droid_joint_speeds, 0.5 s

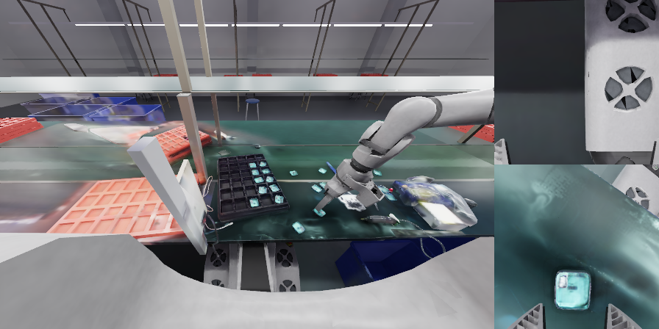R joints 52 -74 -156 -125 -73 56 18, 122 -295 62, 12 8 -99, -57 82 0, 50. L joints 151 1 -9 -121 -1 33 -8, -176 288 -242, 37 0 -93, 0 -100 0, 118. Base. Camera -229 24 564, 78 0 -63, 0 -100 0

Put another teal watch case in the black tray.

[0.00, -0.02, -0.02, 0.02, 0.01, -0.01, 0.03, 0.58, 0.00, 0.00, 0.00, 0.00, 0.00, 0.00, 0.00, 0.01, 0.000, 0.000, 0.000]
